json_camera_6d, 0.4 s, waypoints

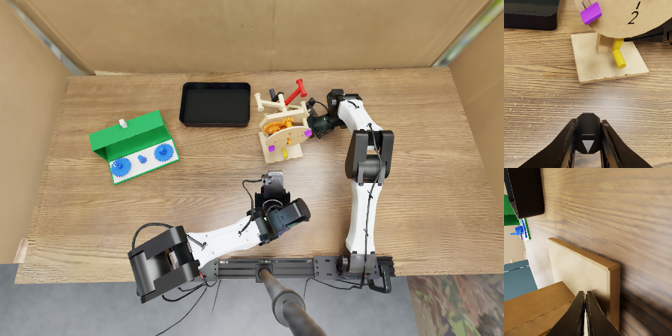R 153 -130 964, -83 24 51, 56 22 80, 0. L 63 51 817, 4 -59 81, 100 -2 -6, 20. Camera 893, -1 -33 -94
{"right": {"position": [0.153, -0.130, 0.964], "rotation": [-0.084, -0.944, 0.318, 0.556, 0.220, 0.801], "gripper": 0.000}, "left": {"position": [0.063, 0.051, 0.817], "rotation": [-0.048, -0.810, -0.585, 0.998, -0.017, -0.059], "gripper": 0.020}}

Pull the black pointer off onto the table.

{"right": {"position": [0.163, -0.113, 0.987], "rotation": [-0.097, -0.928, 0.361, 0.623, 0.226, 0.749], "gripper": 0.000}, "left": {"position": [0.056, 0.064, 0.812], "rotation": [-0.266, -0.917, -0.297, 0.961, -0.226, -0.161], "gripper": 0.009}}
